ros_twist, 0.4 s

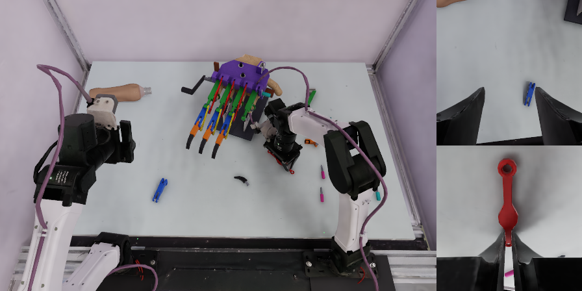R 308 -186 13, 1 -1 -100, 67 -75 1, 6. L 241 284 268, 83 -9 -55, -10 -99 1, 62. Camera -174 18 958, 51 2 -86, 2 -100 -1

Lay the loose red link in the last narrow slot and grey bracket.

right_twist: {linear: {x: -0.001, y: 0.000, z: 0.092}, angular: {x: -0.01, y: 0.01, z: 0.00}}
right_gripper: {position: 0.000}
left_twist: {linear: {x: 0.000, y: 0.000, z: 0.000}, angular: {x: 0.00, y: 0.00, z: 0.00}}
left_gripper: {position: 0.063}
